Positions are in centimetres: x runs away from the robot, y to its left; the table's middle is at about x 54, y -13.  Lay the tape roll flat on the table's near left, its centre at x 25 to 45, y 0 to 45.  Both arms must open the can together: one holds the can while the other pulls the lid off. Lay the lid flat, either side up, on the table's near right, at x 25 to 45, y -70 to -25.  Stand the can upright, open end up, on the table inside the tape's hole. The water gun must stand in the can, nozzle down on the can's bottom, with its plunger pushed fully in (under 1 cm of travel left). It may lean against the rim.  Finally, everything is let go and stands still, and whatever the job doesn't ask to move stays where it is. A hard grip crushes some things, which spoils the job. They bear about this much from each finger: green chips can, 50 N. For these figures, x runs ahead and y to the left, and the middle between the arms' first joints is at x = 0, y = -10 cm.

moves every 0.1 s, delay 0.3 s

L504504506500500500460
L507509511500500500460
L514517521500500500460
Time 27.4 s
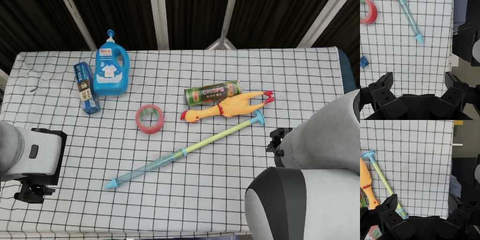C569 R549638270501600500499500400085e548553151 L425639272498600500497500400085e422554153

L519525528499500500473
L524531534498499499489
L527533536497499499500
L528533538496499498500
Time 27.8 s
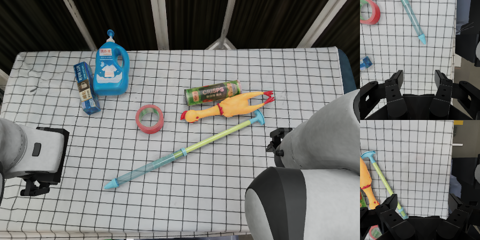C569 R549638270501600500499500400085e548553151 L427641275497600503496503400044e422552157

L528532539497498498500
L528531539497498498500
L528531539497498498500
L528531538497498498500
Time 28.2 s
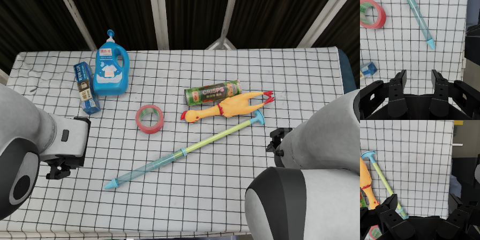C569 R549638270501600500499500400085e548553151 L433650285497600503495503400042e423548170

L528531538498498498500
L528531538498498498500
L528531538498498498500
L527531538498498498500
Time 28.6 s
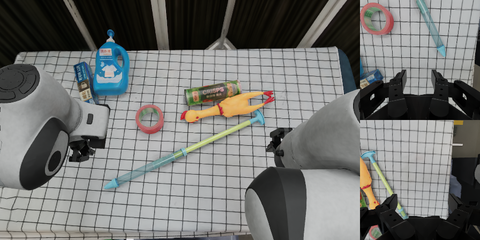C569 R549638270501600500499500400085e548553151 L440657295497600502495502400042e425546186

L527532539498498498500
L526532539
L526533539
L525533539
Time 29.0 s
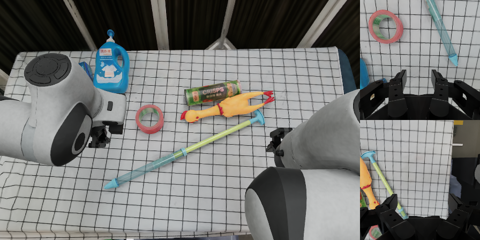C569 R549638270501600500499500400085e548553151 L447665305498600502496502400042e427546201

L524533539
L523533540
L523533540
L523533540
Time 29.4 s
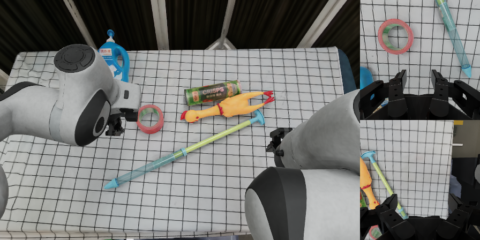C569 R549638270501600500499500400085e548553151 L454673315500600501497501400042e429550215

L523533540
L516525530
L514524529
L512522526
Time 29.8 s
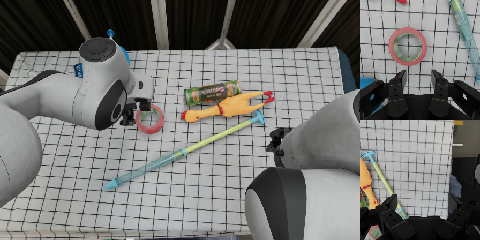C569 R549638270501600500499500400085e548553151 L461681324500600500497500400042e431555227

L512520526
L509516520
L508516518
L507514516
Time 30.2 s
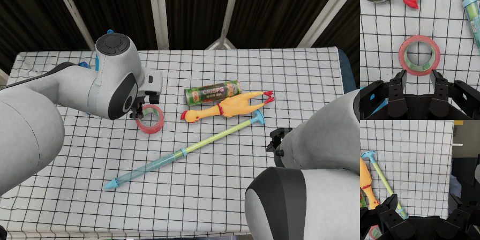C569 R549638270501600500499500400085e548553151 L465686331501600500497500400042e433560236

L506514515
L505513513
L504512512
L503512512
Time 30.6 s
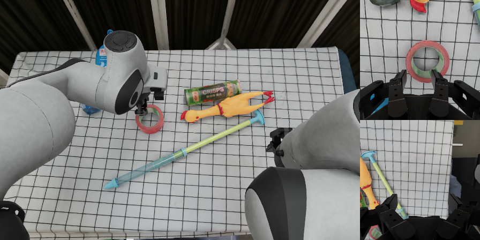C569 R549638270501600500499500400085e548553151 L467689335501600500497500400042e434563240

L503512511
L503512511500500502500
L502510509
L500508507
